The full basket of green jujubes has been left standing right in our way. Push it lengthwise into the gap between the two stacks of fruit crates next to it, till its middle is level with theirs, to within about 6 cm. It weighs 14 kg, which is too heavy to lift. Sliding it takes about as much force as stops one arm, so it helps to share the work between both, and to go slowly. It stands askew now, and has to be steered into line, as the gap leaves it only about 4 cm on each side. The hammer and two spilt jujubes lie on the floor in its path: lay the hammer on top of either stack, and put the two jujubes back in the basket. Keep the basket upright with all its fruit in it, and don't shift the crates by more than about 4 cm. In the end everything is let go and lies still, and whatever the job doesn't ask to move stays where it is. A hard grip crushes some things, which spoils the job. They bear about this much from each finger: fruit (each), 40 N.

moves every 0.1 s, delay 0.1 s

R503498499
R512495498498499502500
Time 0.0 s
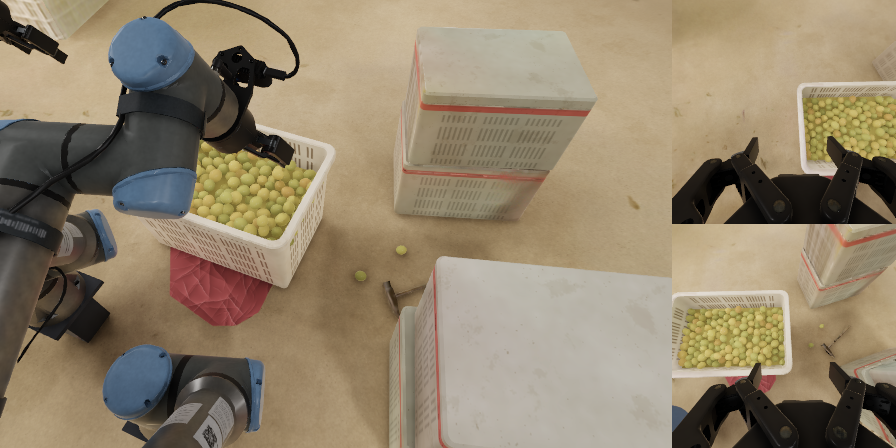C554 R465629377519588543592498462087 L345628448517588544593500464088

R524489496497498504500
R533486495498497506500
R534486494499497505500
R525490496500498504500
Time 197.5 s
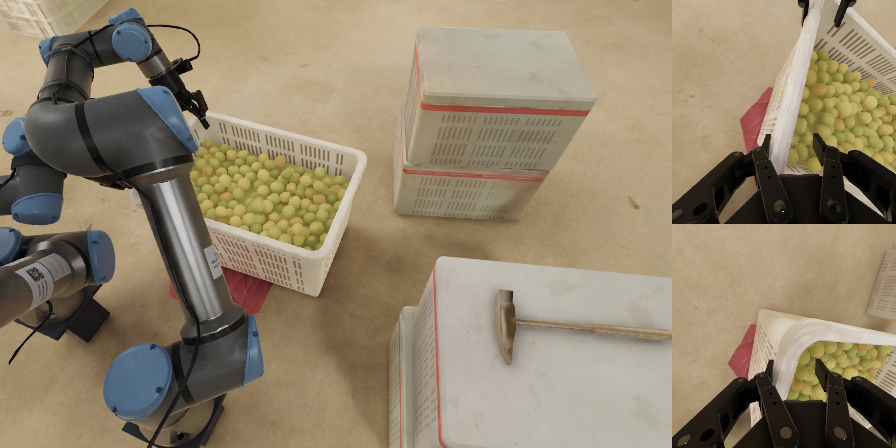C554 R399701471538589476592460496057 L381700420538585536592461497057

R510497499 L505498499
R510497499 L505498499
R511498499 L505499499
R511498499 L505499499
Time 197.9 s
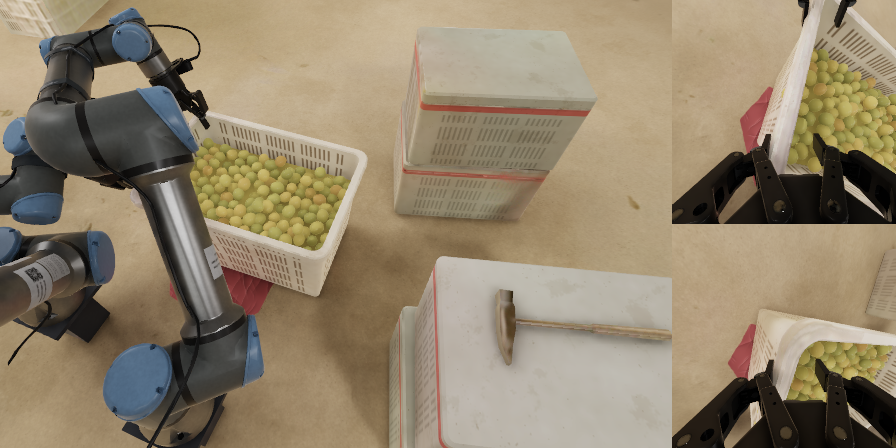C554 R399701471538589476592460496057 L381700420538585536592461497057

R510498498 L505499499
R510498498 L504499499
R510498498 L504499499
R500500500500500500500 L500500500500500500500
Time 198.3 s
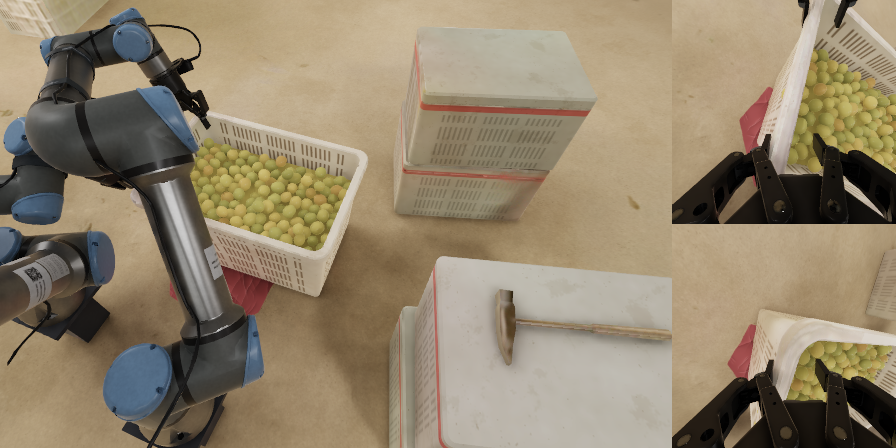C554 R399701471538590476592460496057 L381700420538585536592461497057

R500500500 L500500500
R499495498 L499499500
R499496498 L502499500
R498499500
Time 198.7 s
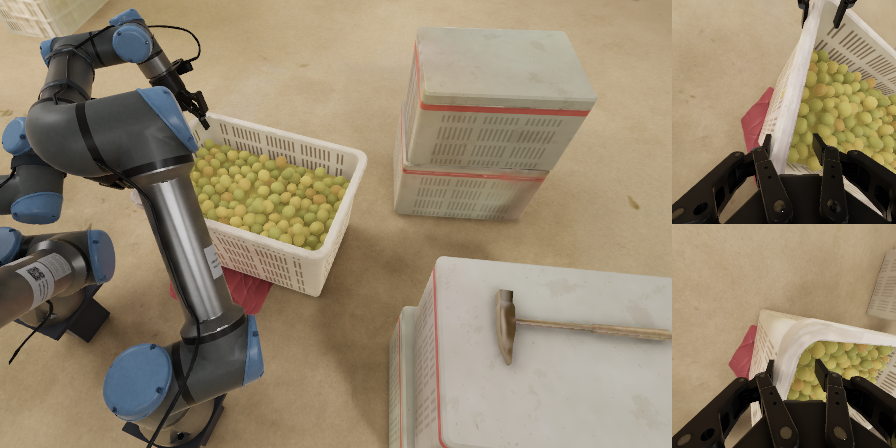C554 R399701472538590476592460496056 L381700420538585536592461497056

hold
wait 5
R501502500499500499500 L499501500500500499500
R502503500498500499500 L499503501
R503504500 L499504501
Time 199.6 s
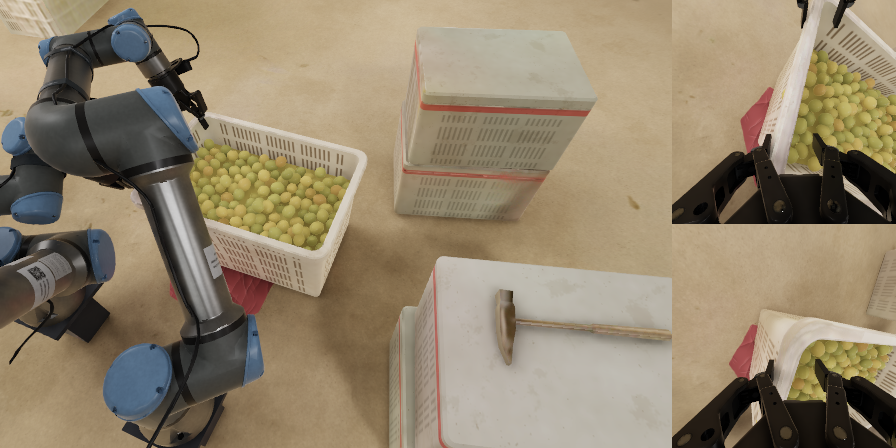C554 R398701472538589475591460496056 L381700420538585536592460497056

R503504500 L500505501
R504503499 L501503500
R504502499 L502501500
R504500499 L502499499
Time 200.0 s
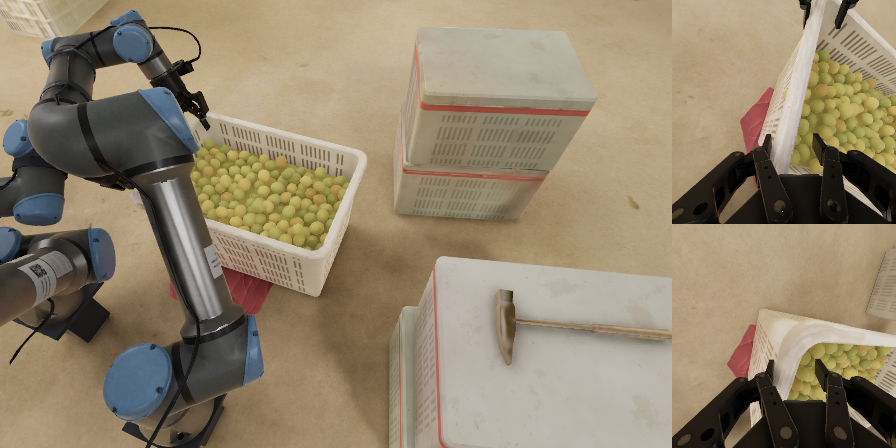C554 R399702472538589474591459496056 L381701421539585536592460497056

R504498500 L502499499
R505498500 L502498500
R506497499 L502498500
R506497499 L501498500
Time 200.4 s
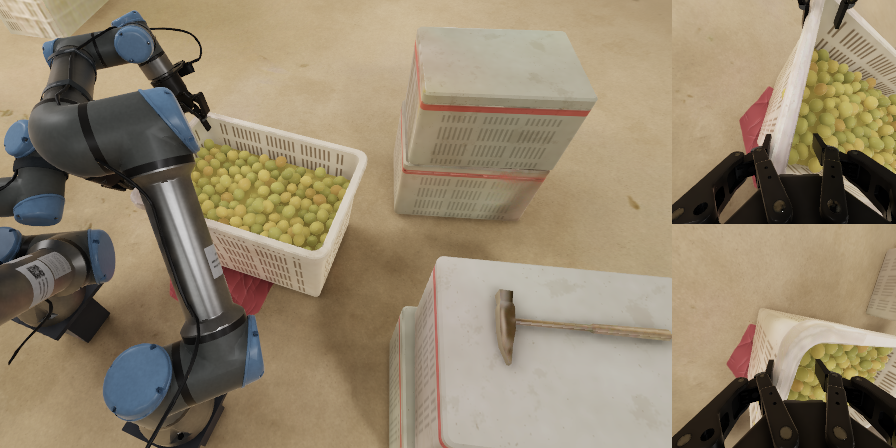C554 R400703471538589474591460497056 L381701420538585536592460497056

R506496499 L502497500
R506496499 L502497500
R507495499 L503497500
R507495499 L503496500
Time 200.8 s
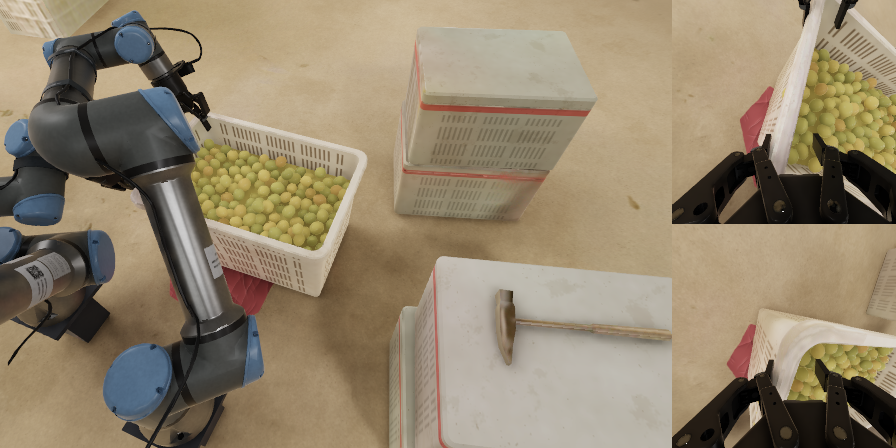C554 R400703471538589475592460497056 L381701420538585536592460497057

R508494499 L503496500
R508494499 L503496500
R508493499 L503496500
R508493499 L504495500
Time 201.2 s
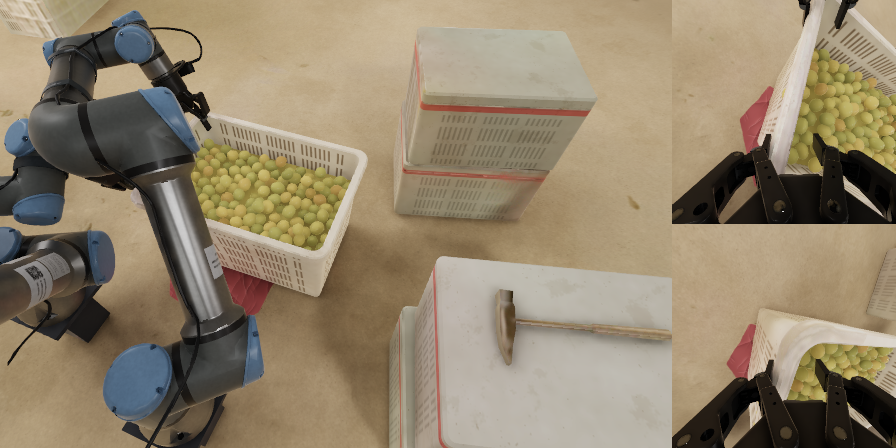C554 R400702471538589474592460497056 L381701420538586535592461497057

R508493499 L504495500
R508494499 L503496501
R508495499 L503497501
R508495499 L503497501
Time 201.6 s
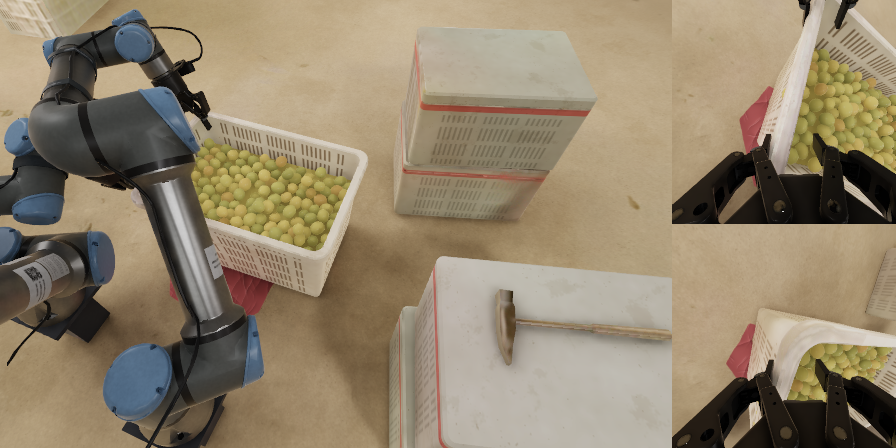C554 R400702471538589474592460497056 L382701420538586535592461497057

R508495499 L503497501
R508495499 L504497500
R508495499 L504497500
R509495499 L504497500
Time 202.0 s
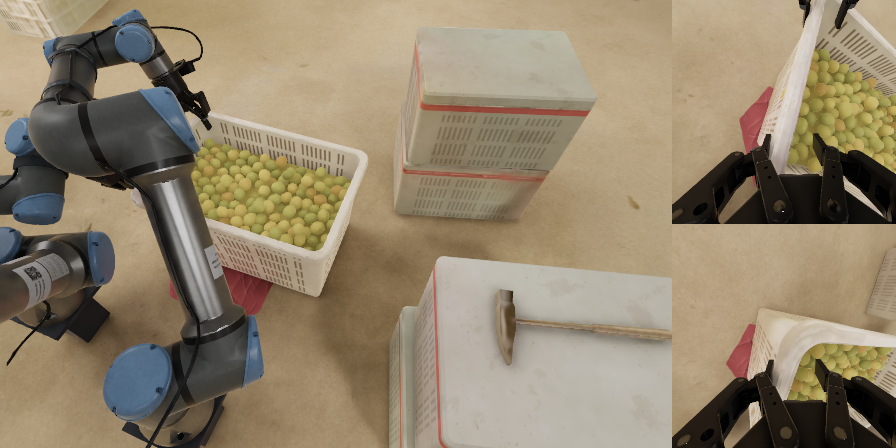C554 R400702471538589474592460496056 L382700420538586536592461497057

R509495499 L504497500
R509495499 L504497500
R509495498 L504497500
R509495498 L504498500
R509495498 L504498500
R509495498 L505498500
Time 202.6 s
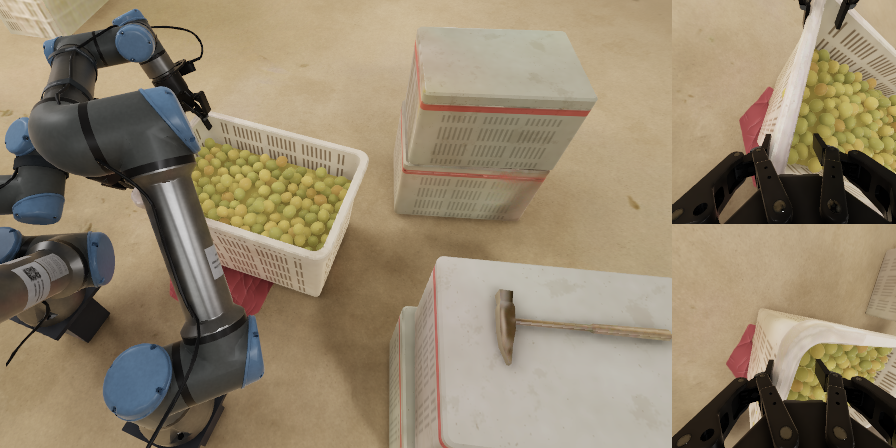C554 R400702471538589475592460496056 L382700420538585536592461497057

R509496498 L504498499
R509496498 L504498499
R500500500 L500500500500500500500
R500500500 L500500500
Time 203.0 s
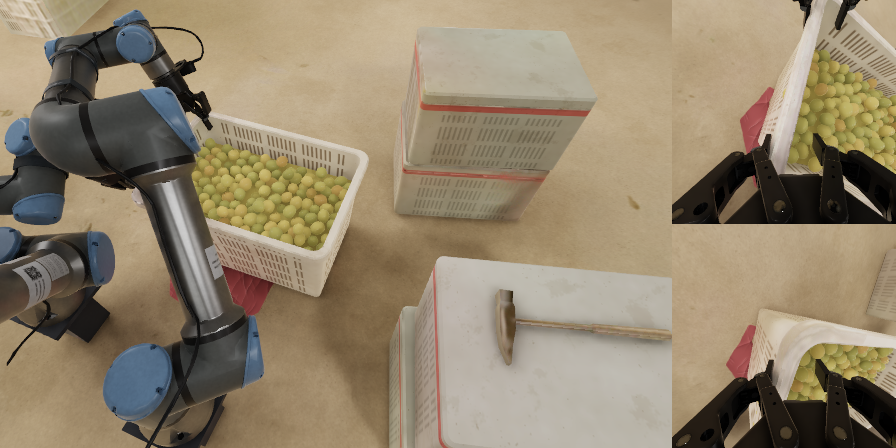C554 R400703472538589475592460496056 L381701420537586536592461497056

R497498499 L496498501
R496500500 L497497501
R496500500 L496499501
hold
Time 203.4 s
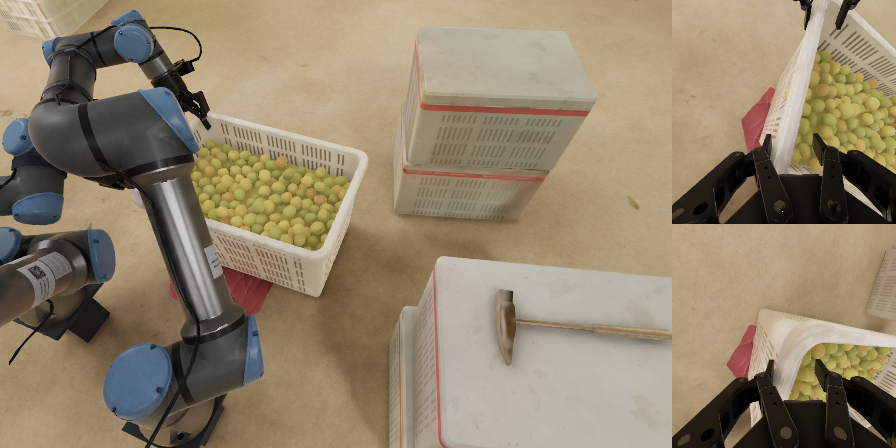C554 R399702472538589475591459496056 L380701420538585536592461497056

hold
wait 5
R501500500 L501501501
R502500500 L502502501500500498500
R503499500 L503502501
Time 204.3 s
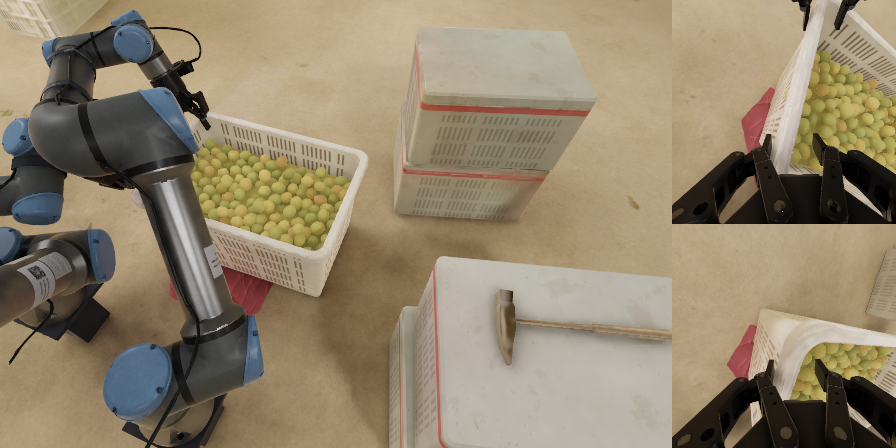C554 R399702472538589474591459496056 L380701421538585536592461497056

R503499500 L503503501
R504499500 L503502500
R504499500 L502502499
R505498500 L502500499
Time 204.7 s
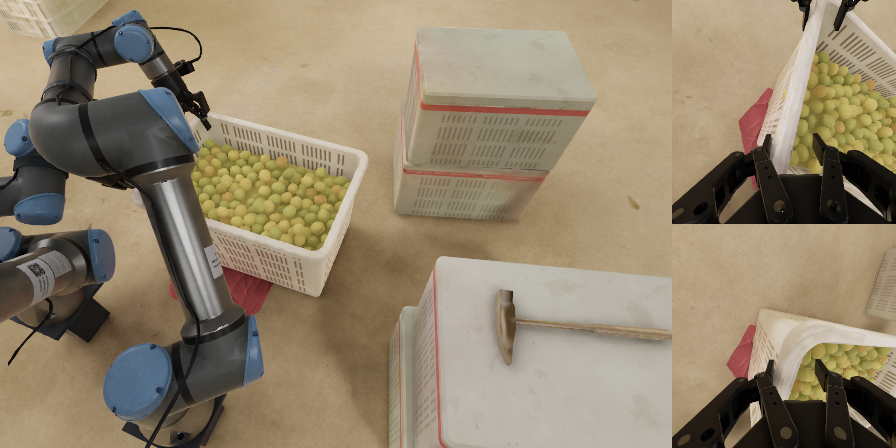C554 R400702472538589474591459496056 L381701421539585536591459497056

R505498500
R505497499 L502500499
R506497499 L502499499
R506496499 L502499499
